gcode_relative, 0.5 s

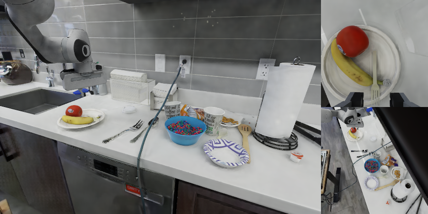R 504 398 149, 1 1 -100, 100 -9 1, 30. Camera 137 -371 400, 72 58 -38, 64 -77 1

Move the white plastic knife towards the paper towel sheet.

G91 G1 X2.2 Y4.4 Z-1.8 A0.0 B0.1 C0.8 S29.8
